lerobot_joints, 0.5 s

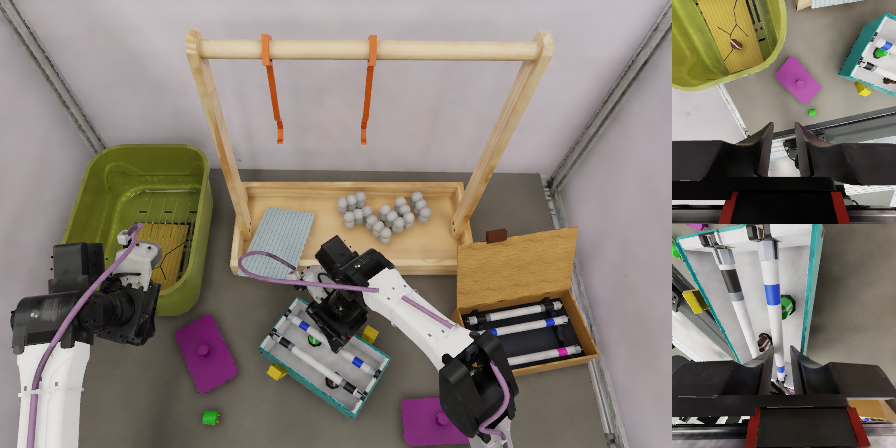R joints 38 122 105 -66 -21 -12, 287 -12 94, -16 36 -92, 75 -56 -35, 26. L joints 8 78 89 -77 9 21, 264 329 251, 40 -10 -91, -25 -97 0, 34. Camera 4 -2 1050, 50 0 -86, 1 -100 1
{"right_j1.pos": 38.4, "right_j2.pos": 121.6, "right_j3.pos": 104.6, "right_j4.pos": -65.8, "right_j5.pos": -20.9, "right_j6.pos": -11.8, "right_grip.pos": 30, "left_j1.pos": 8.1, "left_j2.pos": 77.5, "left_j3.pos": 88.7, "left_j4.pos": -77.1, "left_j5.pos": 9.4, "left_j6.pos": 20.7, "left_grip.pos": 39}

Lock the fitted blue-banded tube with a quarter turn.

{"right_j1.pos": 37.5, "right_j2.pos": 121.9, "right_j3.pos": 106.5, "right_j4.pos": -66.4, "right_j5.pos": -24.7, "right_j6.pos": -14.2, "right_grip.pos": 31, "left_j1.pos": 8.1, "left_j2.pos": 77.5, "left_j3.pos": 88.7, "left_j4.pos": -77.1, "left_j5.pos": 9.4, "left_j6.pos": 20.7, "left_grip.pos": 39}
